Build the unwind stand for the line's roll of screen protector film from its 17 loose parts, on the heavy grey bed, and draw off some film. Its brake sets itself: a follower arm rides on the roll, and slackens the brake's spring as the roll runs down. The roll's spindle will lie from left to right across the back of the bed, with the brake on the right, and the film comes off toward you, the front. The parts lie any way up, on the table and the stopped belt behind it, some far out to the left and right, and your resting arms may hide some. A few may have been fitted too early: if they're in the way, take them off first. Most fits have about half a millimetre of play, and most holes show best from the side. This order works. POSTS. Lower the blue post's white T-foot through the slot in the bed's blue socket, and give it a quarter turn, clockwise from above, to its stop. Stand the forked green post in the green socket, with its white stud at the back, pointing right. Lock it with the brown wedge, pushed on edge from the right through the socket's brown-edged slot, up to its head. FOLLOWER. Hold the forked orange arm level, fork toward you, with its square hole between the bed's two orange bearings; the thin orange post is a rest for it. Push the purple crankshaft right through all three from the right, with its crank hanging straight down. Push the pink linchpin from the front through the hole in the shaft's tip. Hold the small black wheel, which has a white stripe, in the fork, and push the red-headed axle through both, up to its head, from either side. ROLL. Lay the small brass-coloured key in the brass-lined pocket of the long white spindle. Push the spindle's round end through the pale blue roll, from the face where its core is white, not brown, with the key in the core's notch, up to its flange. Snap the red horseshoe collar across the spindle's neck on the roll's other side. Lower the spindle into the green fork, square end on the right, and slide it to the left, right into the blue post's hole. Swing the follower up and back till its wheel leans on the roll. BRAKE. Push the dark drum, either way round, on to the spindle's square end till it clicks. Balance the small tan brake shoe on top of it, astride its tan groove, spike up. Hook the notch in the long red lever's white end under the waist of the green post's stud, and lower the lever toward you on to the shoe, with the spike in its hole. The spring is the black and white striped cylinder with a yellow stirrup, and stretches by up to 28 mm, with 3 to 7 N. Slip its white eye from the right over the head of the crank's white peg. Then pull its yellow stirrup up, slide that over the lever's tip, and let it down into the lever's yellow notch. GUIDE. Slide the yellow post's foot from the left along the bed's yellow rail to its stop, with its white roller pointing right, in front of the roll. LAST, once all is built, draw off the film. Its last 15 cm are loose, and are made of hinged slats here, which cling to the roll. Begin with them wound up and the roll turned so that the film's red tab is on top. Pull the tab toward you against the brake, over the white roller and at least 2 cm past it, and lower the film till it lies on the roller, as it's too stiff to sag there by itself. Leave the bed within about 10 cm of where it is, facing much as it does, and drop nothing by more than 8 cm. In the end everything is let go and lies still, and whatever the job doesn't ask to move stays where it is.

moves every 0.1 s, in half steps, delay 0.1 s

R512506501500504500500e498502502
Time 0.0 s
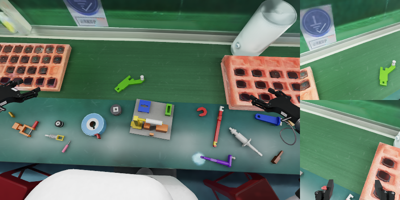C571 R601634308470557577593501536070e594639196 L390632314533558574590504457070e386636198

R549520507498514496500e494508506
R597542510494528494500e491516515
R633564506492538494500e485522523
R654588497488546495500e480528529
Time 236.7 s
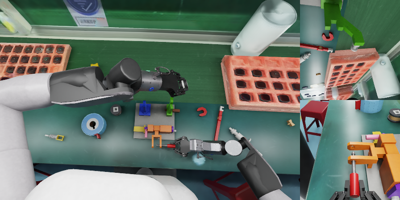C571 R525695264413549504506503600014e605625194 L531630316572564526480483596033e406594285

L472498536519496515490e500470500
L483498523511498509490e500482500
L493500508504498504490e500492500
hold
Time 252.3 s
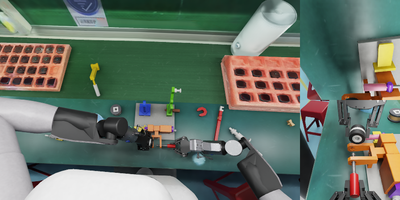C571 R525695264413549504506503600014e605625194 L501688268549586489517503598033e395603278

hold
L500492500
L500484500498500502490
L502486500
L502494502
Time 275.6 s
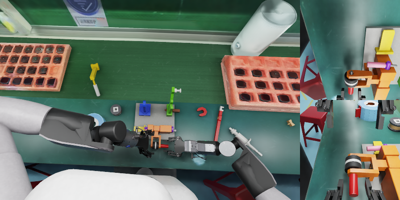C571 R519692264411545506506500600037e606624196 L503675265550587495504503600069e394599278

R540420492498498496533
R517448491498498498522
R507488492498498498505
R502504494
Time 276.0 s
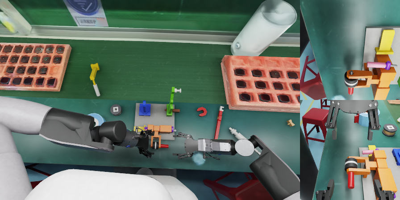C571 R526680264411546505506500600068e612611196 L503675265550587495504503600069e394599278

hold
hold
R510504503500502498500e500498498
R541512516498506494500e502492498
R582522531495514488500e504486496
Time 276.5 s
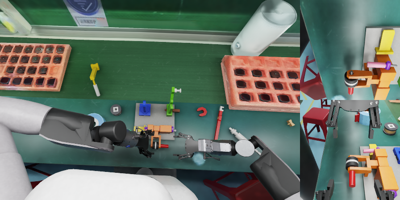C571 R528681264412547505506501600068e612610195 L503675265550587495504503600069e394599278

R619526543493520482500e506478496
R645522547491524481500e506472496
R665512550491526479500e506470498
R673500550493528480500e506468498
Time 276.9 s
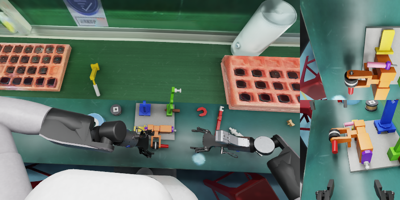C571 R552684273419557514520505598068e613606195 L503675265550587495504503600069e394599278

R667486546497528482500e506468500
R653478537497526484500e506470500
R630470530499522486500e504474502
R600472522499518490500e504480502
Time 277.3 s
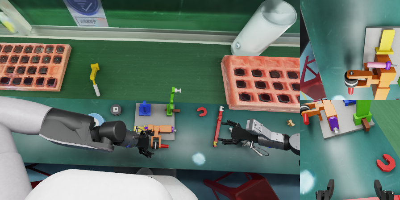C571 R583681281430566527538504592068e614600194 L503675265550587495504503600069e394599278

R559482512500510494500e502488502
R524494505e502494502
R506498502
hold
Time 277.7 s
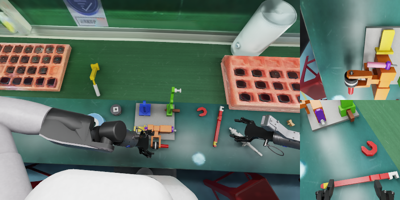C571 R594678284434568531544502590068e614598194 L503675265550587495504503600069e394599278

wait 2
R529510490500508498500e498502492
R598538460498524492500e490504473
R671570409491544487500e481508453
R704584357485554481500e474508441
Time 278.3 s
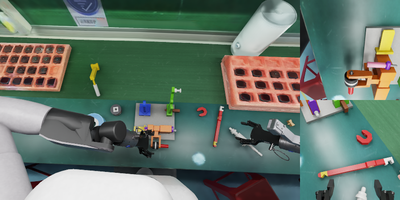C571 R606682279440571537553501585068e613598191 L503675265550587495504503600069e394599278

R682574335483550481500e473506444
R618548371487534487500e480504461
R550520439496514494500e491502483
R511504485
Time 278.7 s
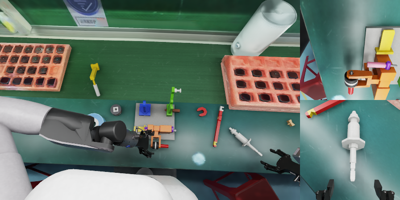C571 R636694253459580544575501567068e609599182 L503675265550587495504503600069e394599278

hold
hold
hold
R479516521e498512500
R444544562500502500500e496530502
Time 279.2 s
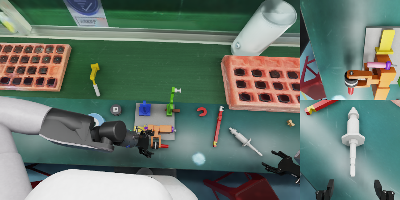C571 R637695252460580544575501566068e609600182 L503675265550587495504503600069e394599278

R429544576504502500500e494536504
R453520549e496522502
R485504515
hold
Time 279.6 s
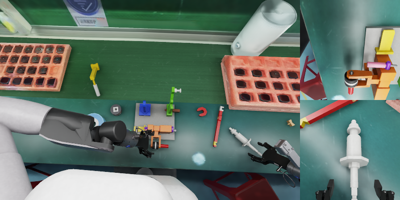C571 R627701262461580546576500565068e608604182 L503675265550587495504503600069e394599278

hold
hold
R498502502500500500465
R496506504500500500465
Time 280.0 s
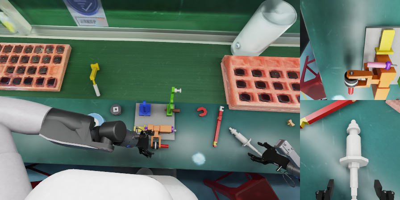C571 R627701262461580546576500565064e608604182 L503675265550587495504503600069e394599278

R496508504500500500475
R496506504500500500493
R498506504
R498506504
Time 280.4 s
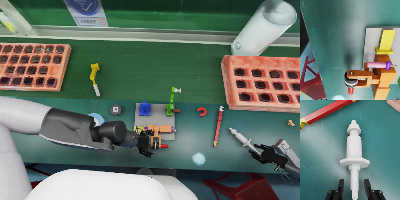C571 R627703263461580546576500565034e608605183 L503675265550587495504503600069e394599278

R498506504498498500488
R498506506500498500488
R496506506500500500492
R498504504
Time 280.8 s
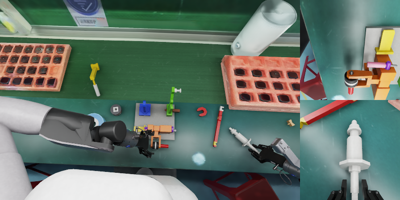C571 R626704264460580546576500566024e609605184 L503675265550587495504503600069e394599278

hold
hold
hold
R500500500500500498476
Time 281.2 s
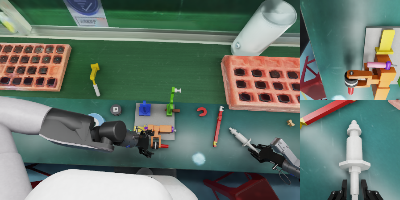C571 R626704264461580546576500565023e609606184 L503675265550587495504503600069e394599278

R500500500500500498476
R500498500500500500487
R502500500500500500487
R502500500500500500487
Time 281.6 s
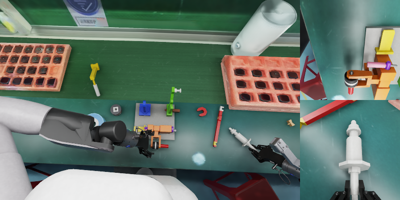C571 R626704264461580545576500565014e608605184 L503675265550587495504503600069e394599278

hold
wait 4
R504476502502508492490
R506452504501518486490
R508456500503526480490
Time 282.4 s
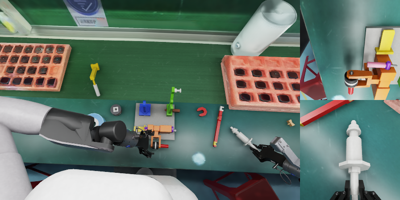C571 R627701265466581547578497562014e607605181 L503675265550587495504503600069e394599278

R510474497503528476490e444516429
R508482496503530478490e438532434
R507476510509532477490
R507478510507530476490
